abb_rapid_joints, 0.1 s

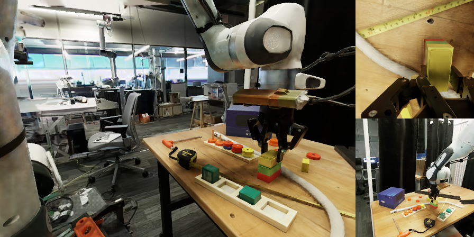R joints 1 12 -16 -128 6 141 -16, 525 -142 61, -1 0 -100, 6 100 0, 32. Camera 61 -307 261, 64 74 -21, 75 -66 -3
MoveAbsJ [1.1,12.3,-16.2,-128.4,5.9,141.3,-15.8], vmax, fine, tool0;
g_MoveTo 31.8;

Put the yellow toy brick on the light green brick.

MoveAbsJ [1.0,12.9,-16.0,-128.0,6.1,141.4,-15.8], vmax, fine, tool0;
g_MoveTo 0.0;
